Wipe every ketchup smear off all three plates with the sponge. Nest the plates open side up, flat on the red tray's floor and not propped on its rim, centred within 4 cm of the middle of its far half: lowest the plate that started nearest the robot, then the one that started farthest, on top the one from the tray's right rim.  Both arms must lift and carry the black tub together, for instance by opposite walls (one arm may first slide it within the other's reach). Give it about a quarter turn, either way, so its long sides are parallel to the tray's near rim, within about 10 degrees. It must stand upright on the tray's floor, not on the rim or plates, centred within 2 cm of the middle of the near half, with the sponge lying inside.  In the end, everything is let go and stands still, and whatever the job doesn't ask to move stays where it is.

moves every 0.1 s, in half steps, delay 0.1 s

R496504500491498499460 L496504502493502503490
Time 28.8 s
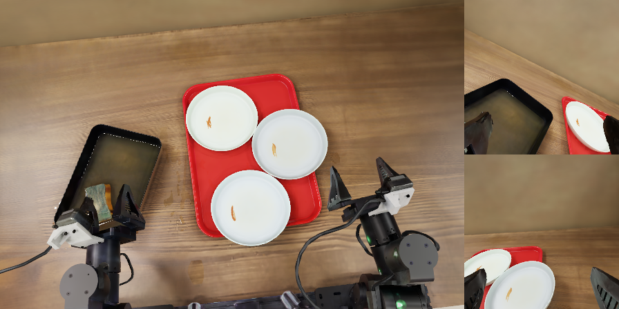C572 R558664298478502598597512522094 L438671286490510599588454514094

R493508499485498500460 L493508505485504506490
R486512497467494499473 L485514511467512514495
R476498495456490499490 L485506515457522521500
R472492495447488499495 L487492521451532528500
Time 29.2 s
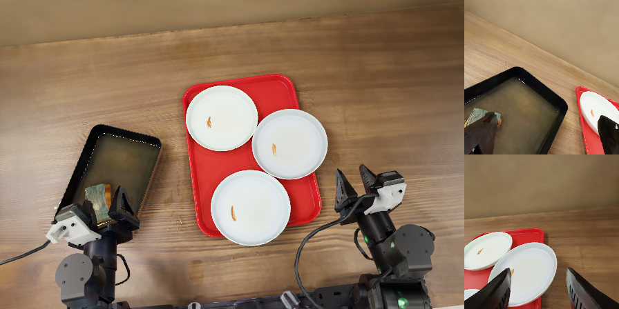C572 R557672298476521595596516521048 L434678287487527595588459523085

R468494496443488498500 L491490525448540531500
R470498500440488497500 L488490529447542534500
R468498503443490498500 L483488531450542535500
R470498506443490498500 L476486534454538535500
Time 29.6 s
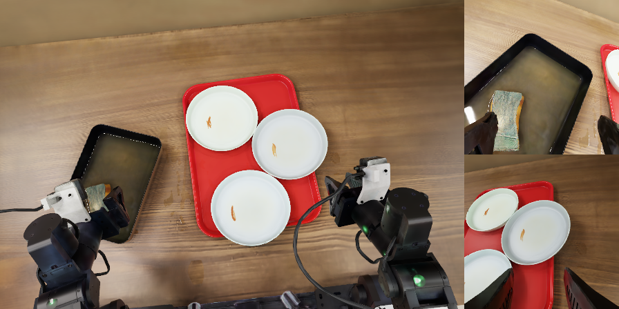C572 R551678295469558575595523521046 L431683288496562579594476523085

R468498507444490500500 L469486535457536536500
R467498510442490501500 L470484530468528533500
R462500508442490503500 L471480528480520530500
R458502509441488505500 L479476522494514522500
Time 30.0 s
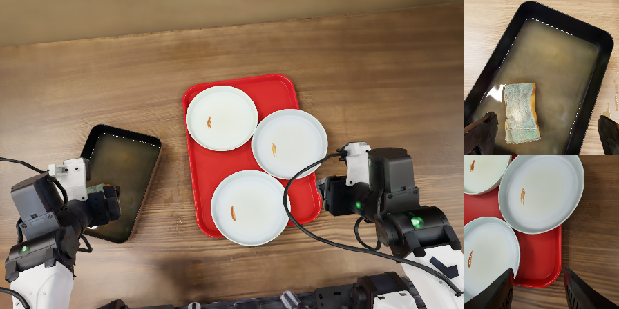C572 R548683293469585542595528514046 L428686290500582558599492512085

R456506510441488505500 L486476519500508515500
R455506511442488507500 L492476517504506509500
R453510512442488507500 L492474517505504507500
R454520509457490507500 L494474518505504507500
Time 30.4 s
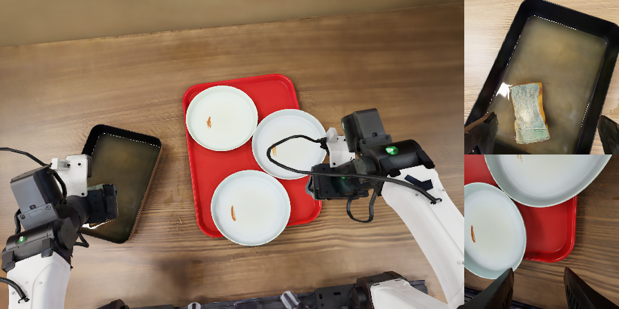C572 R543689290469595501595531506046 L427686291498584555600497509085

R455528511473492507500 L494474518505502507500
R462522508488494507500 L495480513504502505500
R470516511497498508500 L496490506
R478504514503500507500 L499496503
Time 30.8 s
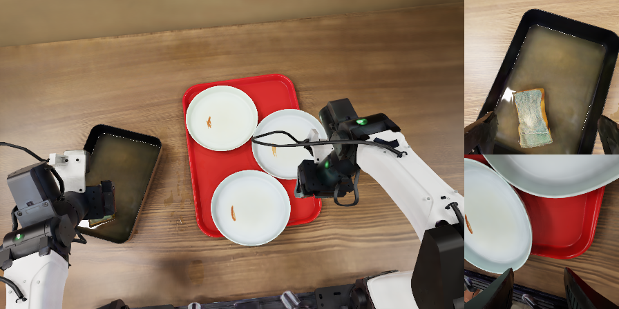C572 R538695289469593482594532505046 L426684292496582556600500507085

R484500509501500506500
R486500504
R488500503
R489498505
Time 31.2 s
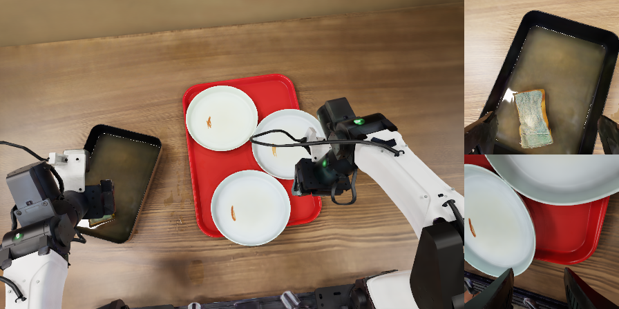C572 R537695290468593483594533505046 L426683293496582556600500507085

R489498505
R489498505
R492496506
R495496509
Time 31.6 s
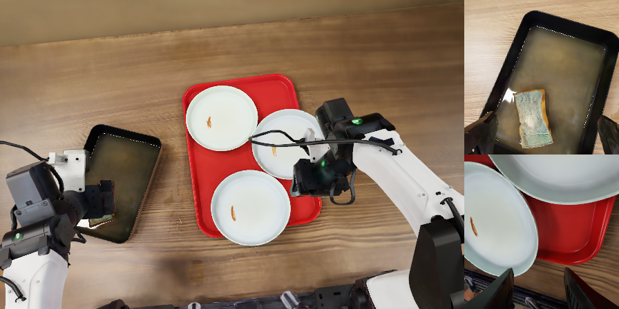C572 R536696290467593482594535505046 L426683293496582556600500507085

R499496507
R499496507
R499496507
R500496504
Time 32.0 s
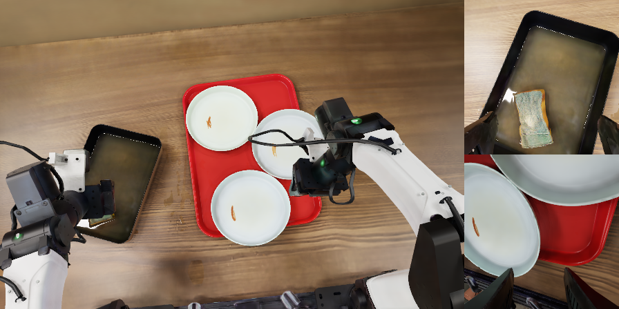C572 R536696290466592482593535505046 L426683293496582556600500507085

hold
hold
hold
R497510499 L491516495500492500495
R495520498 L480530489500484500495
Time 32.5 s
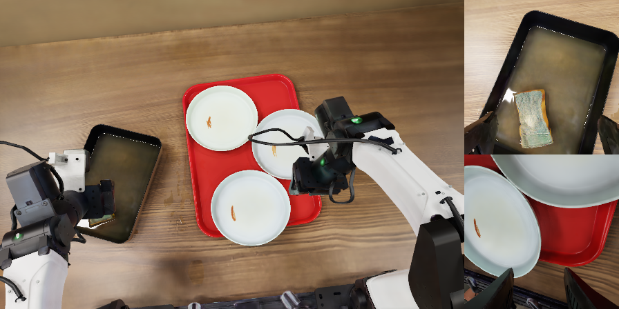C572 R536695291466592483593535505046 L426683293496582557600500507084

R489546489499500503500 L470568480499474498500
R485572476 L466610467496468495500
R487582460487502501500 L476632465491474495500
R489574455487502499500 L490634465489482494500
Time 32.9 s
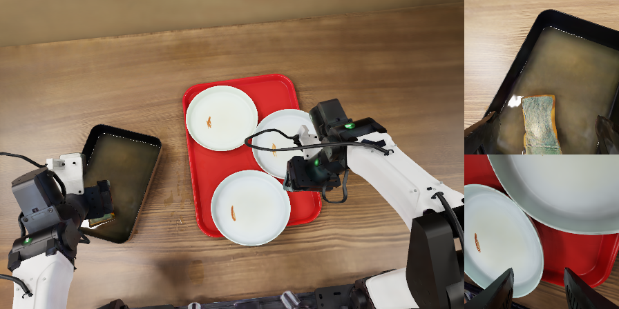C572 R533701294464592489592537508046 L421691294489579560599501516081

R494552461488502498500 L500618470489490494500
R498538466488502498500 L502606469489492496500
R503526471488502498500 L503580471492494497500
R505520472490500498500 L504562470491494495500
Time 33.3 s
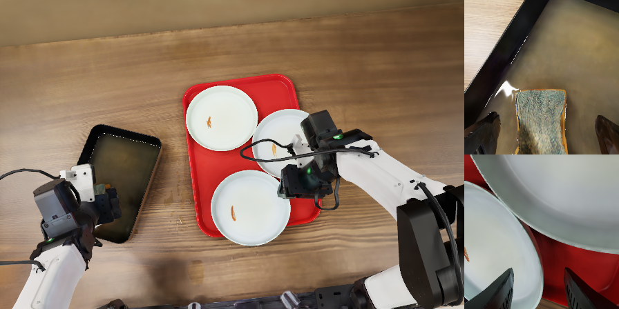C572 R531708292463592488592538507046 L420707293487580558598501520081

R505518472490500498500 L503540472494496496500
R505516472492500497500 L502526475494496496500
R506516473492500497500 L502522475497496497500
R508516473492500497500 L503520477497496497500
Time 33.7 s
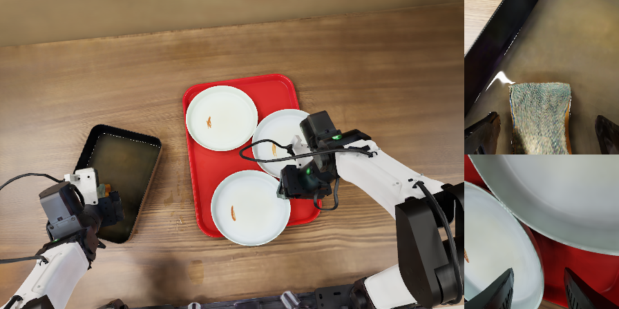C572 R531708292463592487592538506046 L420711292487581557598501521081

R507512480493500499500 L503520477495496498500
R503508488 L503520477494496496500
R502504495497500499495 L503516481497496497495
R501502497499500498495 L502510488499498498495
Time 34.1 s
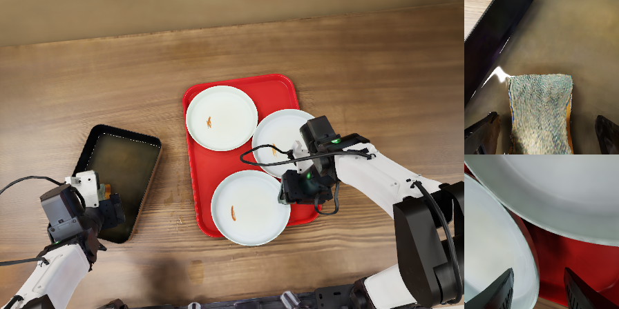C572 R531710289464592484593538505044 L421712290488582556598500522079

R501500497500500500491 L500504496499500498491
R501500497500500500491 L499500498500500500491
R500500500500500500491 L500500500500500500491
R501498502500500500491 L502500499500500500491
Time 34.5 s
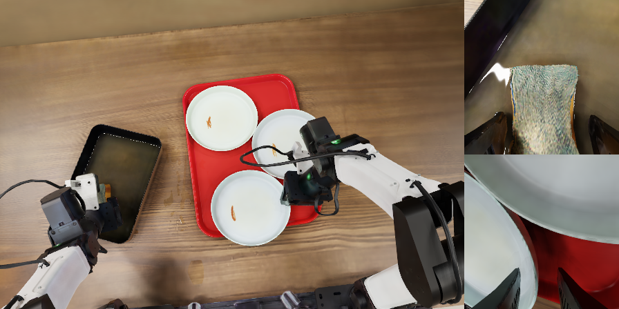C572 R531710288464592484593537504032 L420713289487582555597500523068

R501498502500500500491 L502500499500500500491
R499498503500500500491 L502500499500500500491
R501498502500500500491 L502500499500500500491
R501498502500500500491 L502500499500500500491
